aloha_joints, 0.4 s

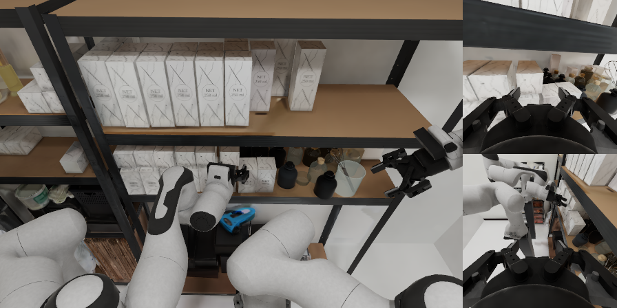R joints 41 -79 -70 -104 -21 56 -141, 180 -621 321, -1 77 -64, 100 0 -1, 85. L joints 39 -76 -101 -141 -12 193 -123, 391 -200 177, 94 -25 -25, -24 -97 7, 85. Camera -326 -200 869, 75 1 -66, 1 -100 0
[0.673, -1.334, -1.764, -2.457, -0.209, 3.366, -2.152, 1.00, 0.717, -1.377, -1.221, -1.818, -0.367, 0.981, -2.469, 1.00]

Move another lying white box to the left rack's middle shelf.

[0.707, -1.379, -1.790, -2.465, -0.182, 3.384, -2.151, 1.00, 0.717, -1.377, -1.221, -1.818, -0.367, 0.981, -2.469, 1.00]
